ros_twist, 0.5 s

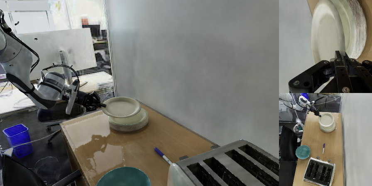R 666 384 106, 71 -53 -46, -32 34 -88, 7. Camera 263 -455 525, 58 73 -36, 77 -64 -6

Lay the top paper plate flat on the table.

twist: {linear: {x: -0.091, y: -0.087, z: 0.029}, angular: {x: -0.03, y: 0.05, z: -0.06}}
gripper: {position: 0.000}
